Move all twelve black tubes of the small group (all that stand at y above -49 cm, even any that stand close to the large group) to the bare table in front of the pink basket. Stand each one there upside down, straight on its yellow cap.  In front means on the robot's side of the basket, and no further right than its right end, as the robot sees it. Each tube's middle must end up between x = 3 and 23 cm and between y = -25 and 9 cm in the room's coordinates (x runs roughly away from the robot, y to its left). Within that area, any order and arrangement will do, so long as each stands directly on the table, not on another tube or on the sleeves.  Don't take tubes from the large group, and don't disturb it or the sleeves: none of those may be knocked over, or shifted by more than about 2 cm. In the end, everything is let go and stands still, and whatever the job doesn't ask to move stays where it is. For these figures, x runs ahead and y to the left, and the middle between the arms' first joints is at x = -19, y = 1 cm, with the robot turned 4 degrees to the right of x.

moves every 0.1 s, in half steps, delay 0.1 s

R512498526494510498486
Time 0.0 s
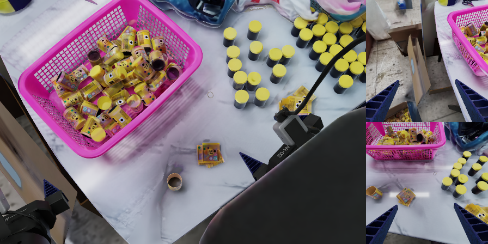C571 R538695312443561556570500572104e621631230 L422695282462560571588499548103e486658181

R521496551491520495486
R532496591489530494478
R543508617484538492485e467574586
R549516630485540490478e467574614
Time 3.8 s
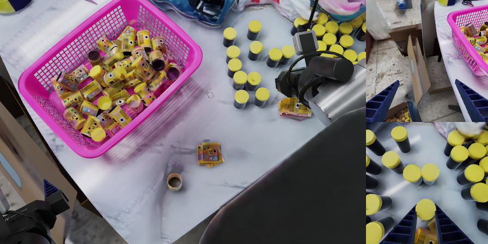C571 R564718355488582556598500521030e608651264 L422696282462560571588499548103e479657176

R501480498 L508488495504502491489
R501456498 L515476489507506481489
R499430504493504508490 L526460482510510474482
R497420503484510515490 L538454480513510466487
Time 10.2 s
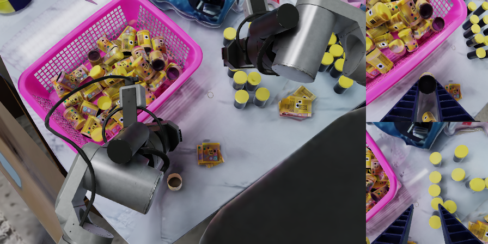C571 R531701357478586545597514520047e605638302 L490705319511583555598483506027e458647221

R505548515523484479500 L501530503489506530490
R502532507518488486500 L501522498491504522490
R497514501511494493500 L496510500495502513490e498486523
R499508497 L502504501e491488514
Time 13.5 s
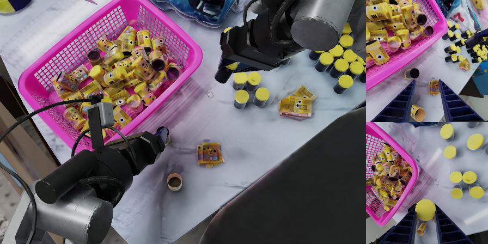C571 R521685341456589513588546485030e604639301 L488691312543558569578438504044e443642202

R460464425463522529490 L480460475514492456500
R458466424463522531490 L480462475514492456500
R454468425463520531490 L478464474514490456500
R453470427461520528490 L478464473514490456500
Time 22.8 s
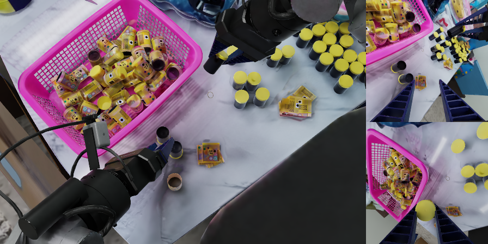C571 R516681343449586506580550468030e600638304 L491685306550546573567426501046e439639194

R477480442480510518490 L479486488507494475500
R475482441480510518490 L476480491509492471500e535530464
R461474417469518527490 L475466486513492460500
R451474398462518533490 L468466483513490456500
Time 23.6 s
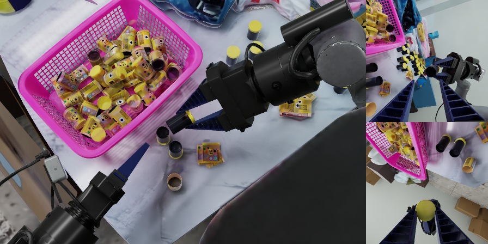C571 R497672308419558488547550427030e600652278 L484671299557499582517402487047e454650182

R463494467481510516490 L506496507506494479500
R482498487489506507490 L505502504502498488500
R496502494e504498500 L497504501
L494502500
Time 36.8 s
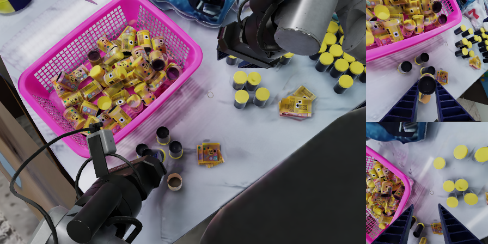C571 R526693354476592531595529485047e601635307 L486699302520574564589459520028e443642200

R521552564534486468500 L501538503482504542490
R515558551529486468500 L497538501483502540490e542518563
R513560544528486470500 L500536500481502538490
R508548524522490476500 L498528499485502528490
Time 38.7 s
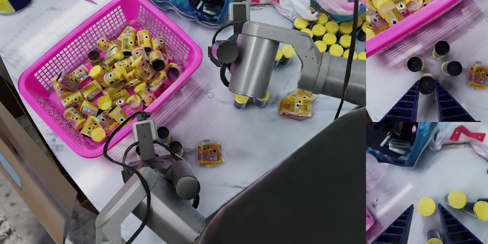C571 R530716370497582557600501504047e590640307 L485715303489586549598500521028e455647218

R503516503 L503516497
R499506502501500498472 L503508499498498499514
R500502500501500498472 L503504497498498499514
R501500498500500500483 L503502499500500500509
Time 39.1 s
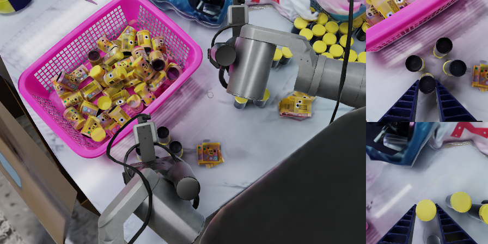C571 R530718370498582558600500504031e589641307 L486717302489587549598500521040e456647218

R503502499500500500489
R501502498500500500489
R501500498500500500489
R503478499 L501476498
R501454498 L501452498
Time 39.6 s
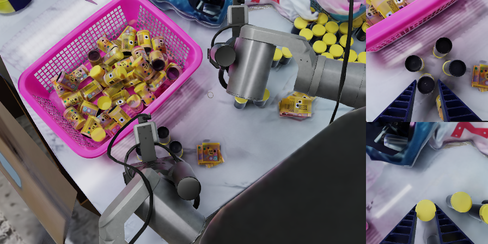C571 R531717370498582557600500503030e590640307 L486716301489587548598501521040e455647217

R497432501493502508490 L500446506506500489500
R494422500483506517490 L500456504510498478500
R490418492477512528490 L496460500517498468500
R483422477470514534490 L500456500520498458500
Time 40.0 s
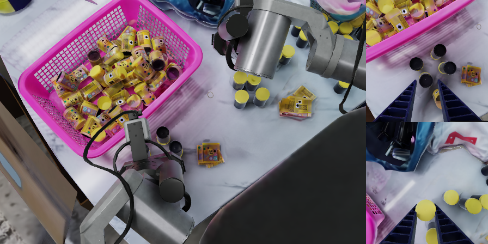C571 R530703368491588547599511498030e594636310 L486706302502584554597484521040e449645212

R479430454468514533490 L493454495520496458500
R473432436468516533490e520506486 L493452497520496458500
R466442421468516535490e516518476 L491454495521498457500
R462450419467516537490 L487454495521498457500
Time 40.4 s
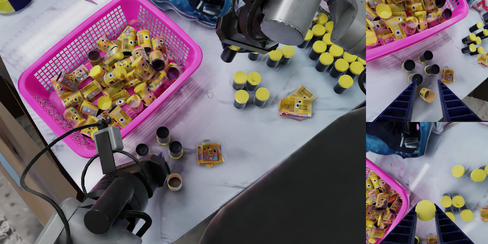C571 R525689355473592527593533481030e599635309 L486696302526570566586451517040e441641197

R462456415466514534490 L485458494520496458506e480478439
R462460415466514534490 L482460495519494460506e482476452
R458464413468516535490 L484460492518494458505
R458466413468516535490 L486470491515498465500
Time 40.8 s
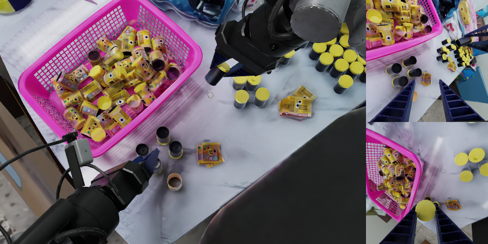C571 R516681337452587508579547460030e602640302 L485686300545548576565425509046e437637187

R474480450481508521490 L484482496511498476500
R474482451480508520490 L484472498513496471500e537536469
R457474426470514529490 L485462494515494461500
R450474412466516534490 L485460494517494455500
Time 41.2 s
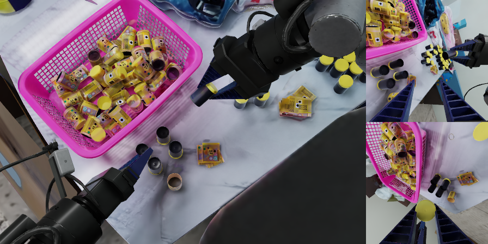C571 R509677323436577497565551445030e602646291 L483679299553528580546411501047e441639182

R448474416468514535490 L488460498519494456500
R446480424468514533490 L497466503517494460500
R445484432470514529490 L506472507516496463500
R455490451476510523490 L510484508513498471500
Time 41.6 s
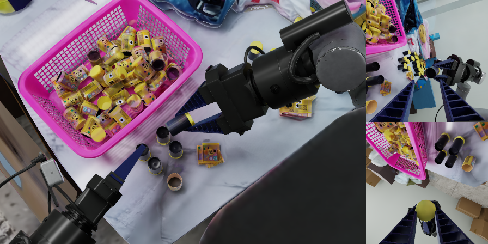C571 R497672307419558489546550427030e600652277 L484671299556500583518402488047e454649181

R465494469480508518490 L510496508509498478500
R483500487490504509490 L505502504504498489500
R495502496e507496503
Re511496511
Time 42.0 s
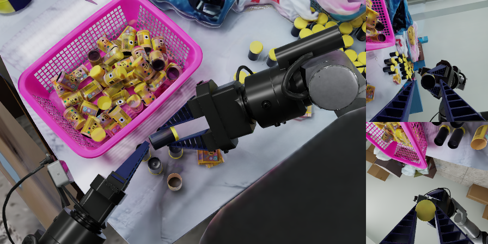C571 R493671304415550487540548422030e598654270 L485670300555491583508402484047e459652183

hold
hold
hold
L522500510
L548498520
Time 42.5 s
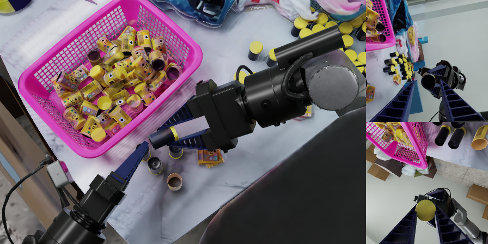C571 R493672304415550487540547422030e599654271 L486670301554491584508402484047e460653184

L547496516
L529496509
Re510494508 L511500504498500499471
Re510494508 L506498502498500499471
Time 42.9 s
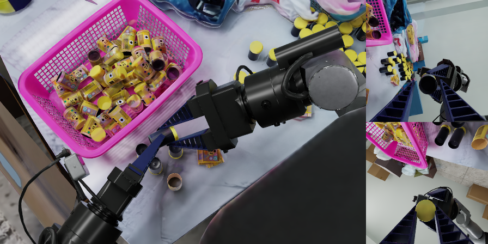C571 R493671304414550487540547421030e599654271 L493670304554491584508402485036e462654185

L502500501500500500483
L502500501500500500491
L502500501500500500491
L500500500500500500491
R501500498500500500514
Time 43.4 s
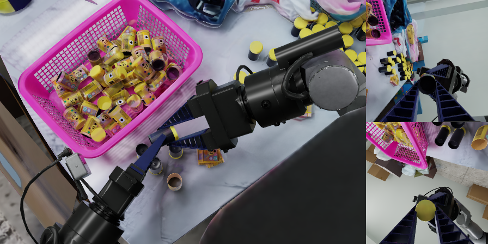C571 R493672304415550487540547421031e600653272 L493670304554491584508401485028e462654185

R501500498500500500513
R500500500500500500510
hold
hold
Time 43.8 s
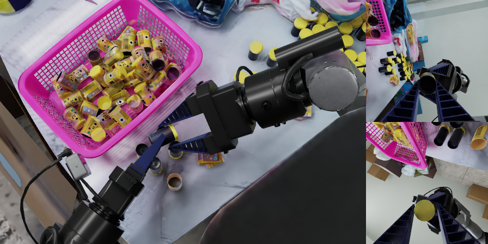C571 R493672303415551487540547421042e601653272 L493670304554491584508401485028e462654185

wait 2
R519498512 L491500495
R539500521 L483500489
R553508529511494493500 L472508489496500509490
R553510529521486491500 L469514491493502519490
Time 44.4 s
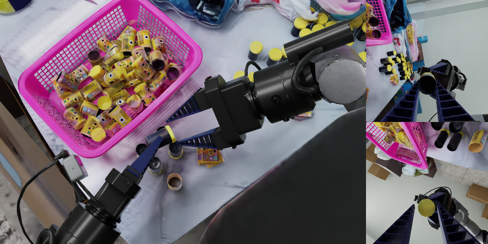C571 R499672306416552486542549424042e604651275 L490671302555494584510401486028e459652184

R554512533531478486500 L467516496489504530490
R559516537539474483500 L469522497485504539490
R558518539542472484500 L471524498486504542490
R558522539543470482500 L475526499485506539490
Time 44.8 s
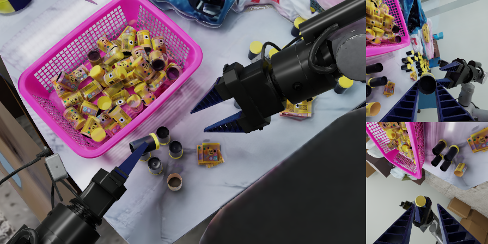C571 R511675313424564487560561449042e610646282 L483676301555517582535406496028e448645182

R555526540541470481500 L475528499485506539490
R555528542543472482500 L477528500487506540490e449454517
R555532540543472482500 L481532499485506539490e455454523
R555532536541470481500 L480532501485506539490
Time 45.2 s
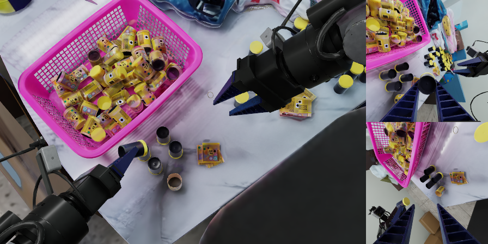C571 R522680322435576494576563484042e615640288 L477684301549542577560420506028e437635185

R553534535541470481505 L482532502486506542490
R551536534541470481505 L485534501485506539490
R549540534541470483500 L489534500485508539490
R547540533541470483500 L487538501485506539490
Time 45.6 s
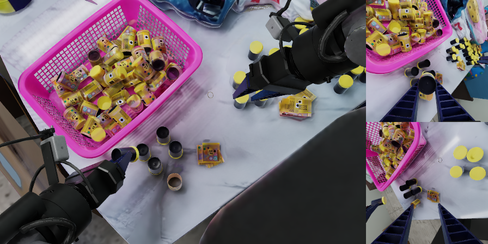C571 R533687330446584506583552521047e620635289 L472692300535564569581443512028e431629192

R546544530541472481500 L490536503485506539490
R545546528541470481500 L491538501483506539490
R542550525541470481500 L495536502486504537490
R539552526541470481500 L495538502485504539490
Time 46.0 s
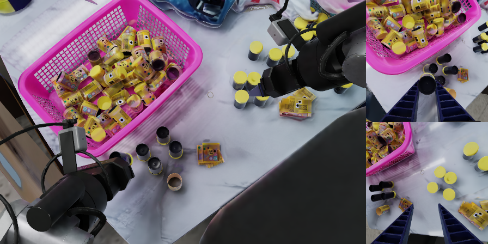C571 R542697338454586524580528553047e624633285 L469701301516579560594470514028e434632201

R530554516536472484500 L498538499485506535490
R527556513534476485500 L497536501485504533490
R518546503526480488500 L496528500489502528490e529522537
R510534497519486490500 L500518500492502521490e524516526
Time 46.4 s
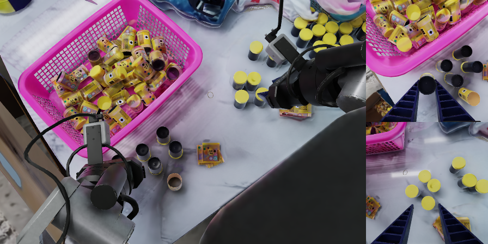C571 R547706341457583537570505571047e626634279 L469708301497586551599495513028e438636210

R503518497510492495500 L496510499494500511490
R502508494
R504504500
R504504500
